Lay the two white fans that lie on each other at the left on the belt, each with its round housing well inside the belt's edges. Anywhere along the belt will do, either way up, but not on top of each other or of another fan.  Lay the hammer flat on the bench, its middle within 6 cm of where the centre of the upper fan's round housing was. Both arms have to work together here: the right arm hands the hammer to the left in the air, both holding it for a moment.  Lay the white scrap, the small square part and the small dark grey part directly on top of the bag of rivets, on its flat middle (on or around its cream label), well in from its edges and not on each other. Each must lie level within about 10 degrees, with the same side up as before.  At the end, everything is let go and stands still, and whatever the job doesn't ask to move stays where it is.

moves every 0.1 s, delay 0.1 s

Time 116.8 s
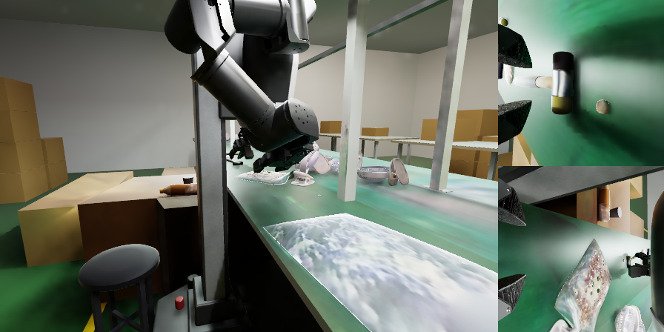C510 R516543456477549584596500527059e476457374 L477559643467567567410500456039e543446595

L500488501
L500488501
L501486501
L501487502
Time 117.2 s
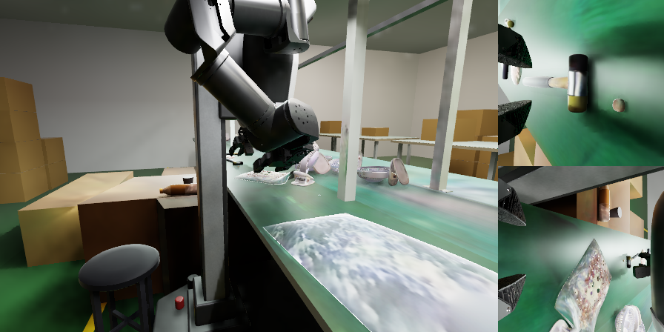C510 R516543456477549584596500527059e476457374 L477554643467567567410500456039e544441595

L501493502
L500498501
hold
hold
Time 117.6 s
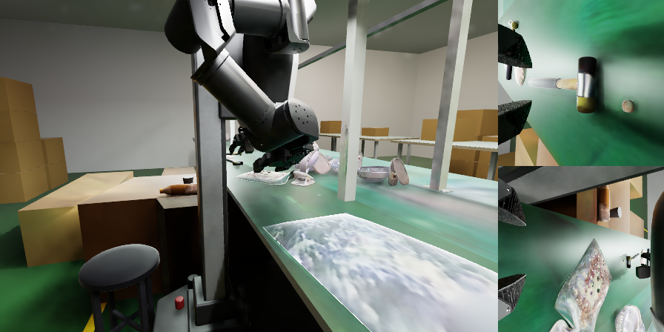C510 R516543456477549584596500527059e476457374 L478551643468567567410500457039e544438595

hold
hold
hold
hold
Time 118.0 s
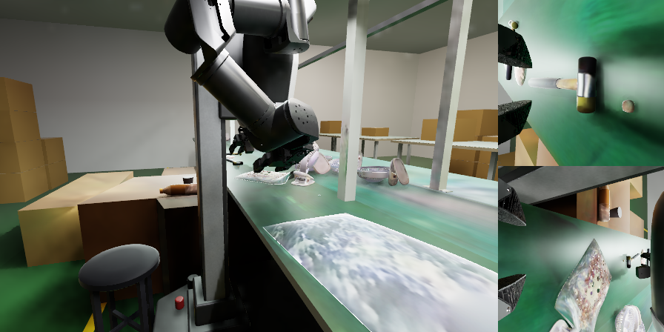C510 R516543456477549584596500527059e476457374 L478551643468567567410500457039e544438595

hold
hold
hold
hold
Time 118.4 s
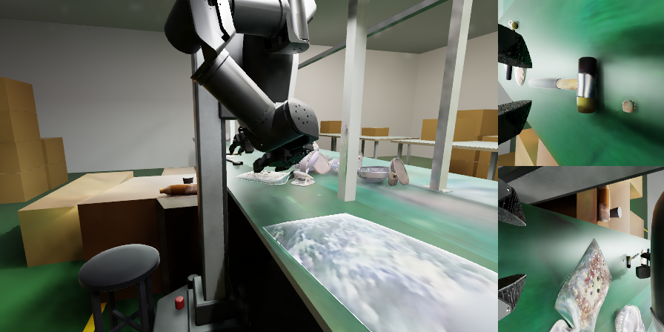C510 R516543456477549584596500527059e476457374 L478551644468567567410500457039e544438595

hold
hold
hold
hold
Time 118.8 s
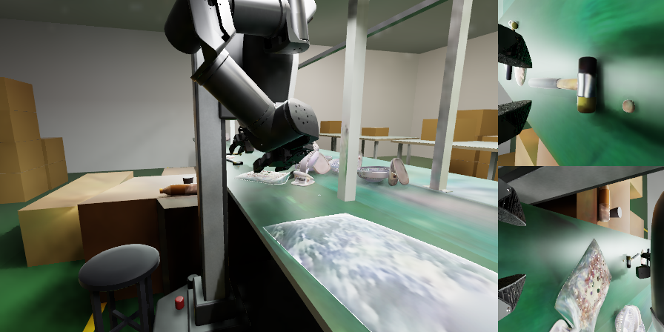C510 R516543456477549584596500527059e476457374 L478551644468567567410500457039e544438595

done
